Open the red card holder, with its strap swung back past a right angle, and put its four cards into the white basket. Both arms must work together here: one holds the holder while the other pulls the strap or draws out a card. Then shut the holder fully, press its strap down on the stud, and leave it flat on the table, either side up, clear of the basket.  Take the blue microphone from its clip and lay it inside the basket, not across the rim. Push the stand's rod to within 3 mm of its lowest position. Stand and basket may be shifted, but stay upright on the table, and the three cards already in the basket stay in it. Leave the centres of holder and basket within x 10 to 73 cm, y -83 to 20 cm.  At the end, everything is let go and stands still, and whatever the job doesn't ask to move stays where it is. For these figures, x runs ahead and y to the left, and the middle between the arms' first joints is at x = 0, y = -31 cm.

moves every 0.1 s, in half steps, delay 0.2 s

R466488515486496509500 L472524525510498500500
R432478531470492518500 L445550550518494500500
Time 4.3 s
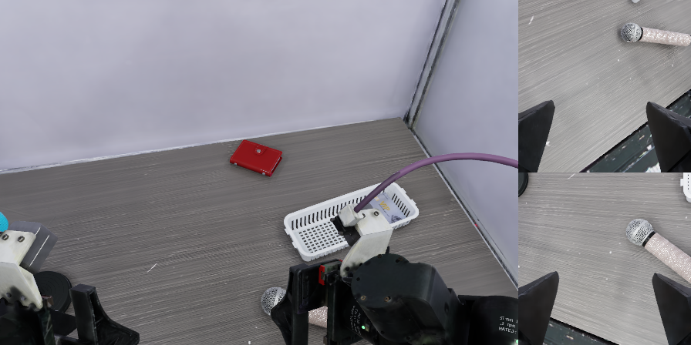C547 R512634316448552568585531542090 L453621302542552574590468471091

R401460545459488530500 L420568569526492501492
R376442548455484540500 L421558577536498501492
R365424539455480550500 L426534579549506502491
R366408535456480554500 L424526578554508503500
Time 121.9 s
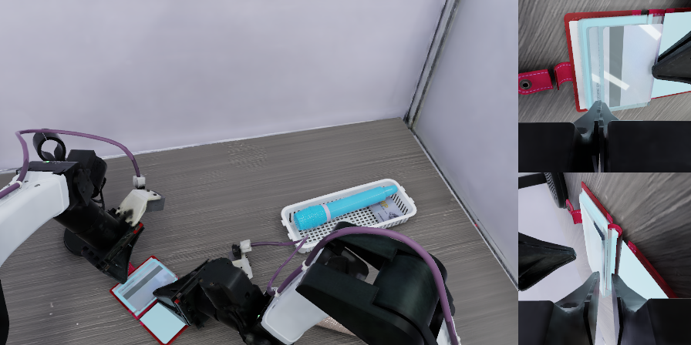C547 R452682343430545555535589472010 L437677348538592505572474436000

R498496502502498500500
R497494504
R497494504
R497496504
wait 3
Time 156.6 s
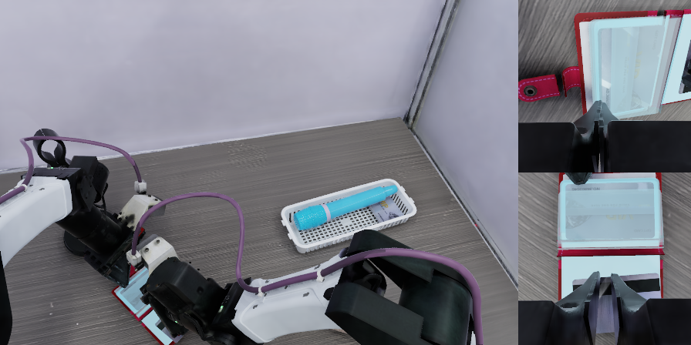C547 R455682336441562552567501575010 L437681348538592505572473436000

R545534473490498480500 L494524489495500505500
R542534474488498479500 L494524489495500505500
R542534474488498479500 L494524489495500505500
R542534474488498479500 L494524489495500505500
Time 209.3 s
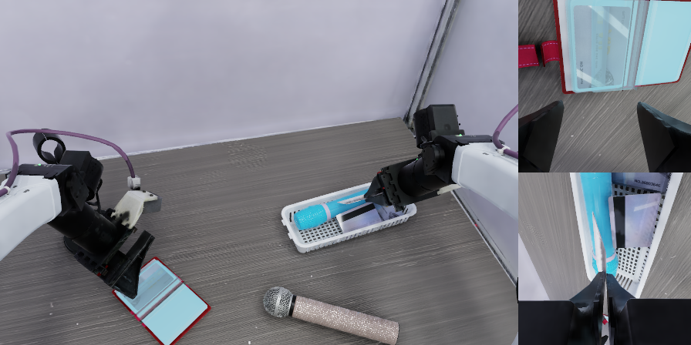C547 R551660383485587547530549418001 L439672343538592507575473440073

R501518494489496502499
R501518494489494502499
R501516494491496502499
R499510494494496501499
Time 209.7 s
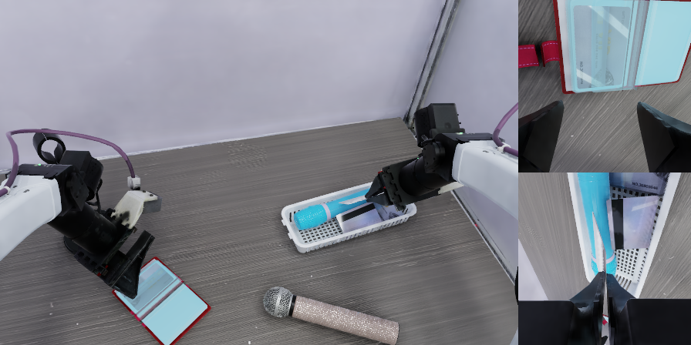C547 R551661383485588545530548417001 L439672343538592507575473440073

R497502495
R494496499
R496496501
R496498501
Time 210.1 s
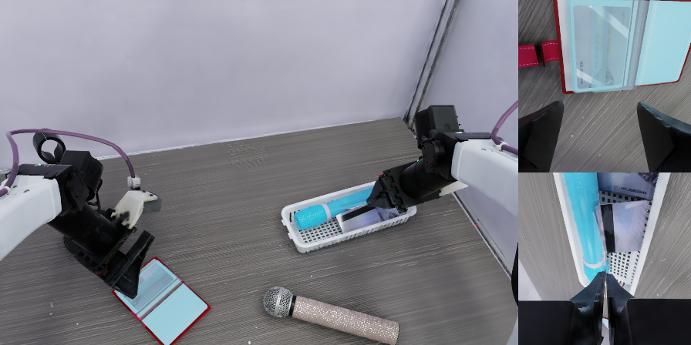C547 R552663382485590542531544416001 L439672343538592507575473440073

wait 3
R498524502
R500548502
R500564502
R501574496
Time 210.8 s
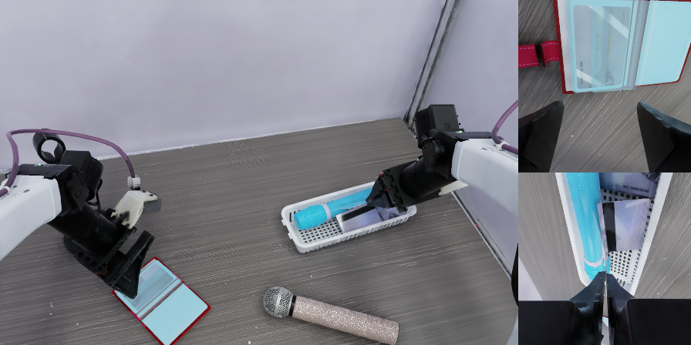C547 R552663383484589542531545417001 L439672343538592507575473440073

R500564492
R501546494
R502544488496502499514
R503544484492502498507
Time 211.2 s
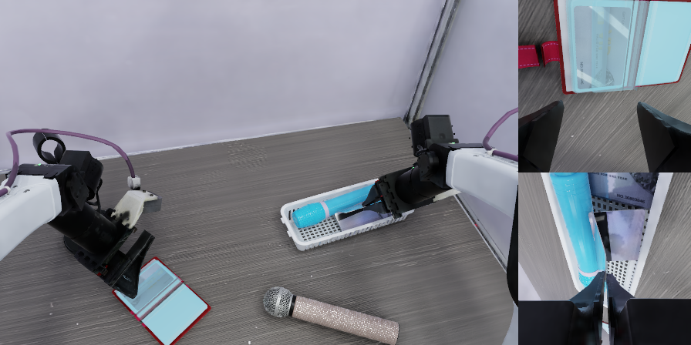C547 R551668384483588544531547418001 L439672343538592507575473440073

R502542480490502498505
R503532484494502499500
R503524486
R503522486
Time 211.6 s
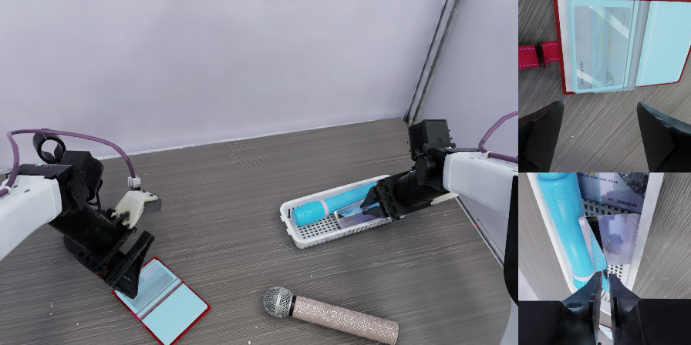C547 R551671384483588543531547417006 L439673343538592507575473440073

R502518488
R502504488496502499506
R504494489496502499506
R502462488
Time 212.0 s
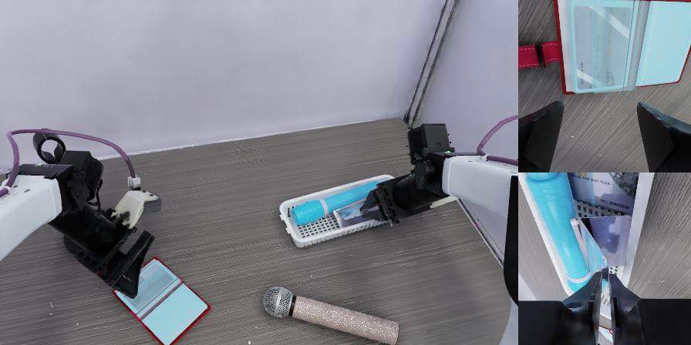C547 R551673383483589543531546417007 L439673343538592507575473440073

R501430486
R475418472506494501500
R452404467516488503500
R415420449527480508500
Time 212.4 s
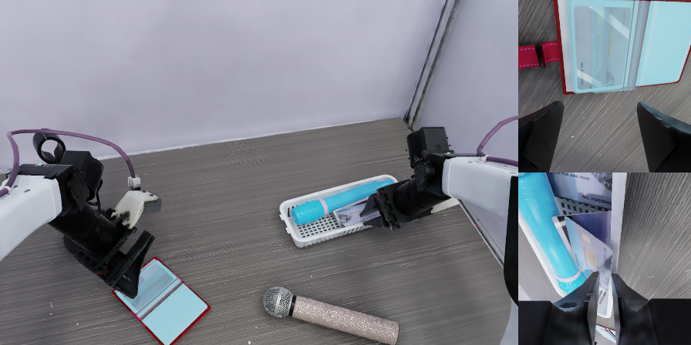C547 R551673380483591538531542415011 L439673343538592507575473440073

R385454425527474510500
R371486412526472512500
R369488424530472514500
R368478438537474518500
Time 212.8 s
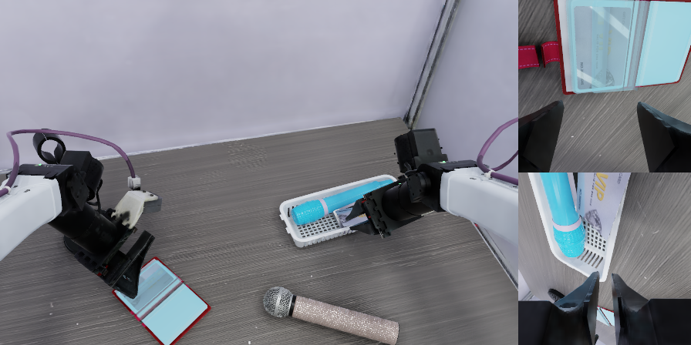C547 R539666369477587543541549423011 L439673343538592507575473440073

R368470446541476519500 L500502500
R365466449543478521496 L500504500
R365468449541478521500 L500508500
R365468449540480523500 L500514500
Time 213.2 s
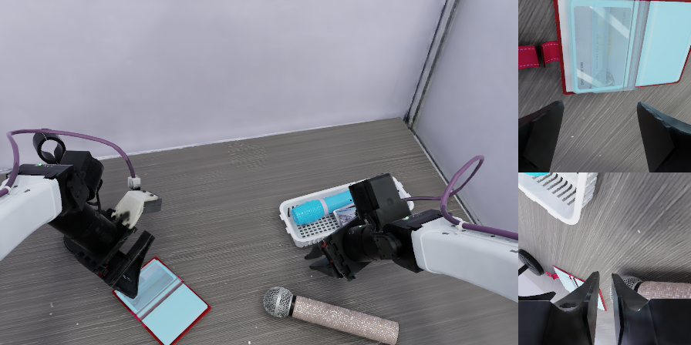C547 R519670352464582545552557436011 L439673343538592507575473440073

R365468449540480523500 L500520500
R365466451540480525500 L502526498
R363468451538482524500 L501532494
R368480458534482521494 L502534490
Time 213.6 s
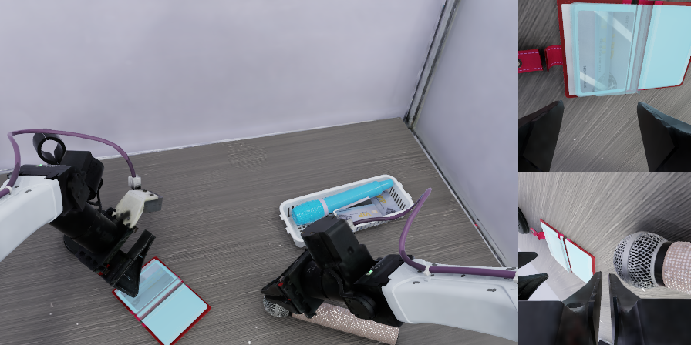C547 R498672338451573547558568455006 L439673344538592508575474439073

R375490462531484517494 L503538486
R392500488527486510500 L501532484
R403502513523488505500 L501526486
R408500540523490499500 L501518486
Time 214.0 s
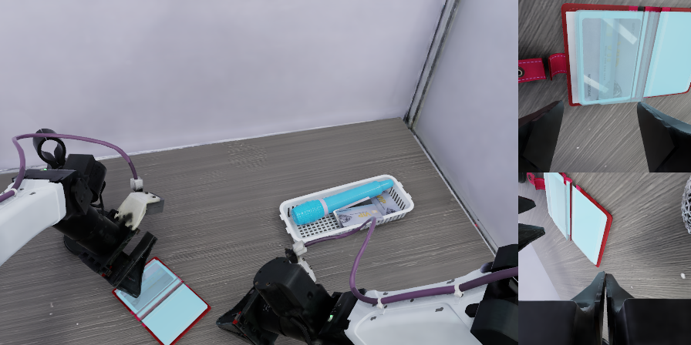C547 R480675326441566547561574473000 L439676345538592509575475439073

R413500555522488492500 L499514485
R435488548519490496500 L499514484
R459482532515494499500 L500514482
R482478519510496500500 L499514484
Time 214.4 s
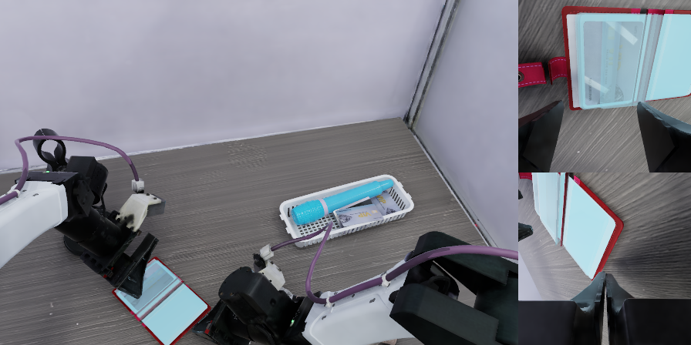C547 R470682328441566546566573481000 L439677345538592509575475439073

R485478513508498502500 L500508488
R485476515508500502500 L501502496
R483476515507500504500
R483476515507500504500
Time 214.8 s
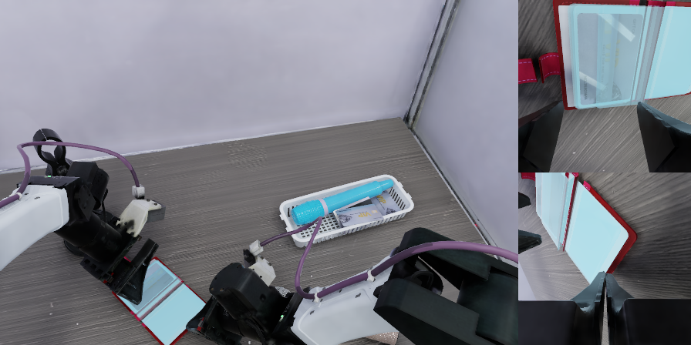C547 R468682329441566546568572484000 L439679343538592507575473440073

R487480512505500503500
R494490507
R500496502
hold
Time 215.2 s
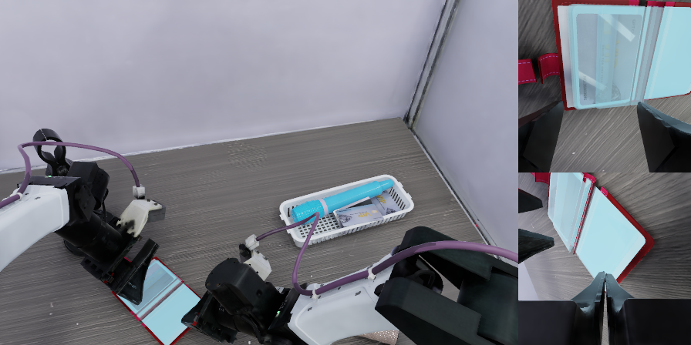C547 R466680331440564548567573486000 L439679343538592507575473440073

hold
R500512500
R500528500
R500536498
R502542498
R509542494497500495500
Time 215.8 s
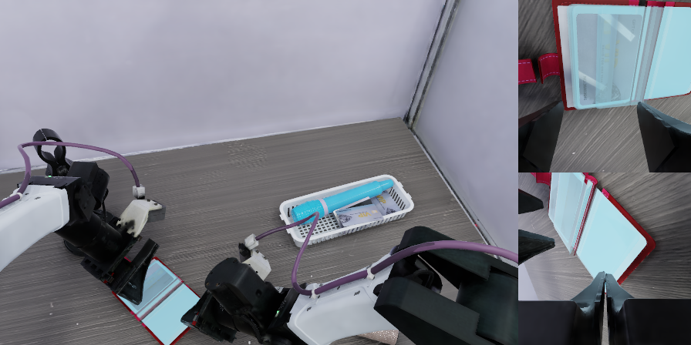C547 R466681331440564548567573486000 L439679343538592507575473440073

R519542490495500493500
R526548485494500489500
R533558480491500484500
R539570478490500480500 L500500500500502500500
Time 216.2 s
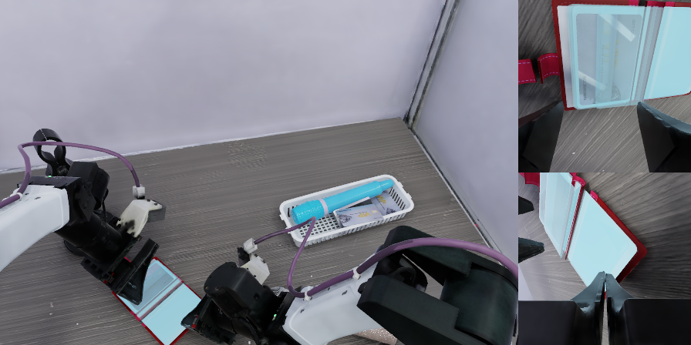C547 R465683331440564548567573486000 L439679343538592507575473440073

R548580475487500473500
R553586472486500470500 L509500498500504500500
R557592471484500468500 L519500496500508500500
R557592471484500468500 L528500494500510500500
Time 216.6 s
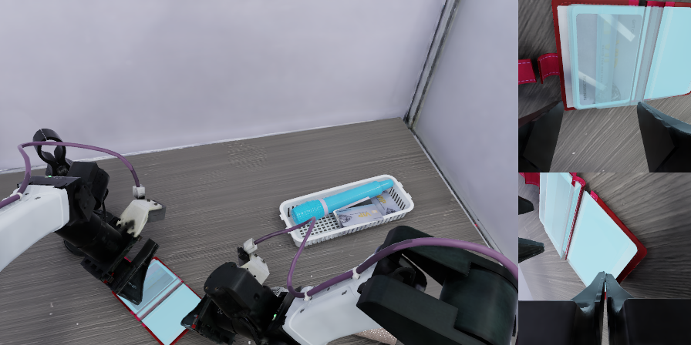C547 R465683331440564548567573486000 L439679343538592507575473440073

R557592471484500468500 L532500492500510500500
R557592471486500469500 L530500492500510500500
R557592471484500468500 L528500494500510500500
R557592471486500469500 L530500492500510500500
